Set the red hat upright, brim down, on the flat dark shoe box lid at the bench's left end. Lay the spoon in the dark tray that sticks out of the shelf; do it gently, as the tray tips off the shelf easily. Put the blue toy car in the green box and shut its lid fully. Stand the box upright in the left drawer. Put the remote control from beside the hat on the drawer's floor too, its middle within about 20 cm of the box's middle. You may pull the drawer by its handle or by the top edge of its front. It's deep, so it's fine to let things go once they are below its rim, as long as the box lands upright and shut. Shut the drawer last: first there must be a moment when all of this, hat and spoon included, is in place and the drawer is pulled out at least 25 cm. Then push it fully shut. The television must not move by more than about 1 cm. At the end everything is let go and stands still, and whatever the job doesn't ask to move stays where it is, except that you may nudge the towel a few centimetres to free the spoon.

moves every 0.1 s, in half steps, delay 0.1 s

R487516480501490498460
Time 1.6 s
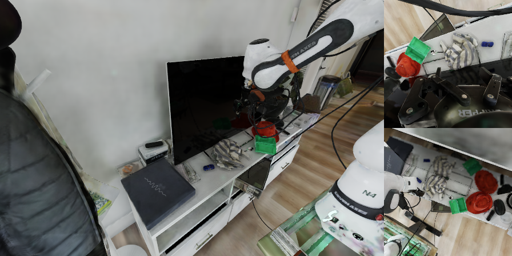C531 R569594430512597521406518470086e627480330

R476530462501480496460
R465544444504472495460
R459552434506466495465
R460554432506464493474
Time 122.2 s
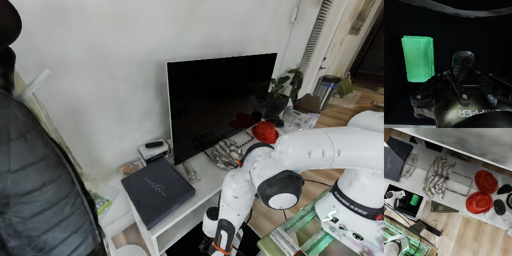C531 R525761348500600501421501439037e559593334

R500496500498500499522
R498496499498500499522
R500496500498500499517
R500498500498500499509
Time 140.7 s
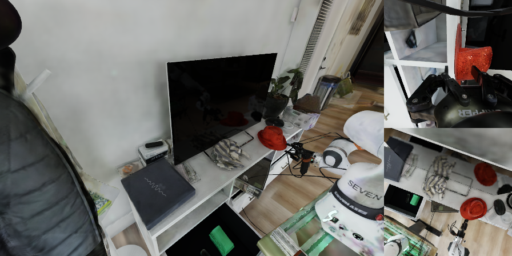C531 R675681479447517583491401514055e710578352

R494514540
R495512532e479490563
R494514525e480486561
R494516519502498501500
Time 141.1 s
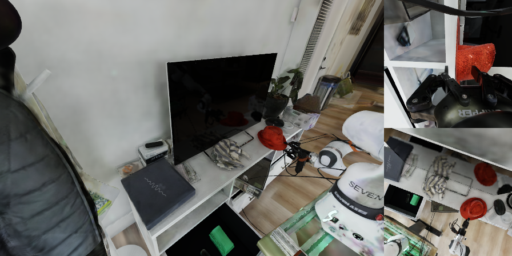C531 R674682484449512585494401511055e708580356

R496514513
R498512512e482482553
R498512512500496500500e480478552
R498514508
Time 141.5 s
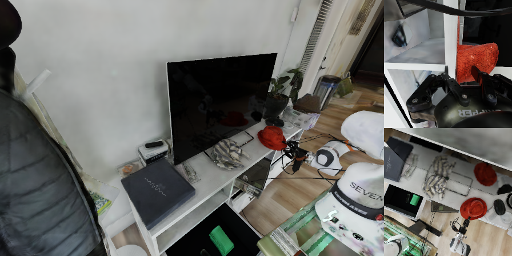C531 R672682487449510586496400509055e706580361

R499510504499494498500
R504508501499494496500
R506506495499496498460
R508508494499496498460
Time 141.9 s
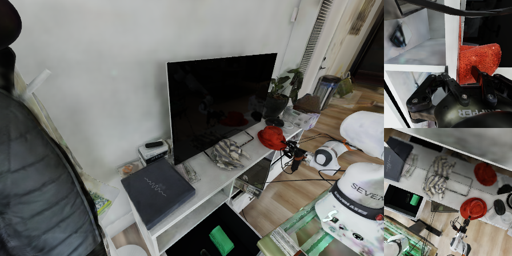C531 R671682489449510585496400509054e705579365

R506508493499496498460e494484521
R504508495499496498460
R501504498499496498465
R498502501498496499474
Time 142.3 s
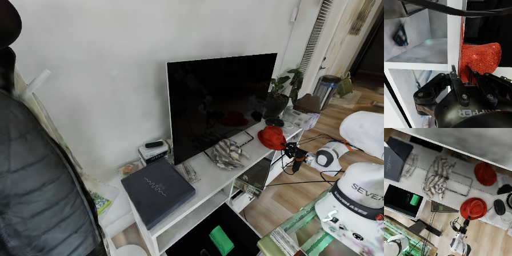C531 R673683488448510585495400508021e705578366

R498500501498498499483
R498500499499500502492
hold
R499504496
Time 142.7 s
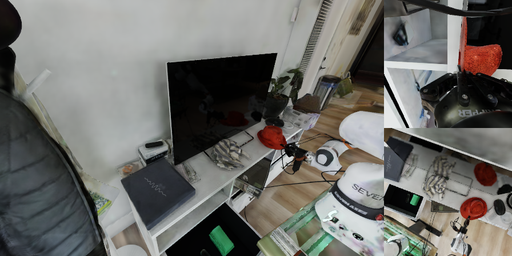C531 R672683489447511584493401508000e704577368

R499502498
hold
hold
hold
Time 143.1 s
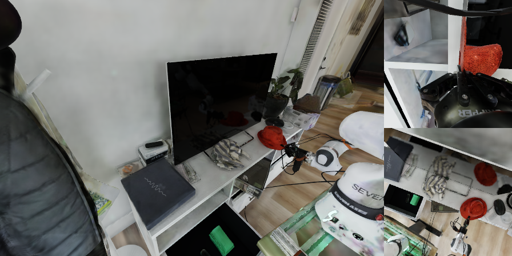C531 R672683488447511584494401509000e704577368

hold
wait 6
R504498501
R504470499500498500500
R505444497500494500500
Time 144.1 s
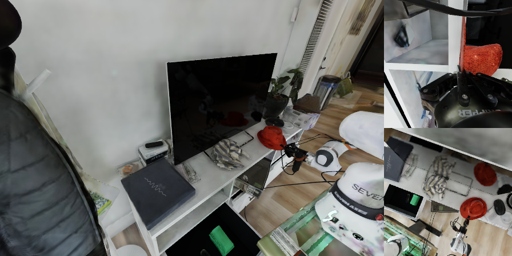C531 R672684488447511584495401509000e704577368

R504418493500490500500
R502402486498486499500e513396500
R491394474497482497500e510382501
R479394466495478496500
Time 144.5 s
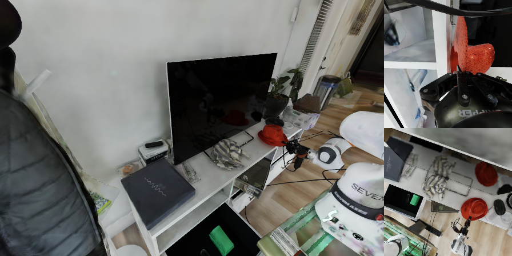C531 R673674489446508584496400507000e706571366

R461402455495474496500
R450410445495474496500
R436428435495472496500
R428442428495470496500
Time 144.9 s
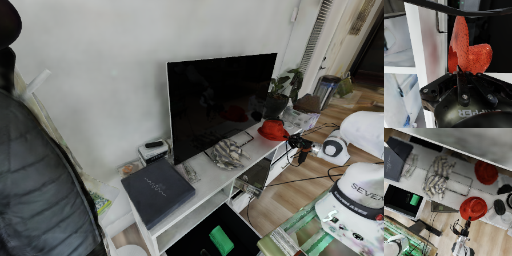C531 R669661486439508579495400506000e707559366

R420456426494470498500
R418466425496470499500
R416472425497472497500
R417476427497472497500
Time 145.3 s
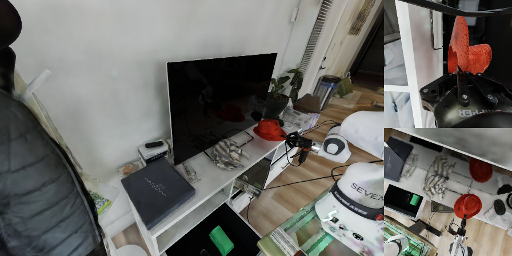C531 R658655478430508571495400506000e707551365

R419476428497472497500
R421474428499472496500
R423476429499472496500
R423476431500472494500
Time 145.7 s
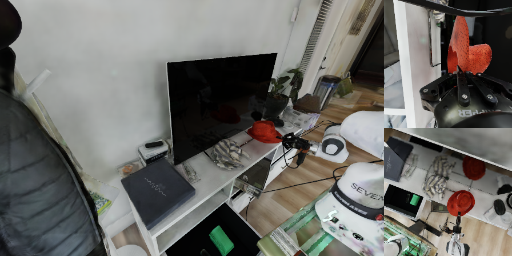C531 R645653470423507563496400506000e706548365

R422476433500472494500
R420478434500472492500
R419478436502472492500
R417478435502472492500
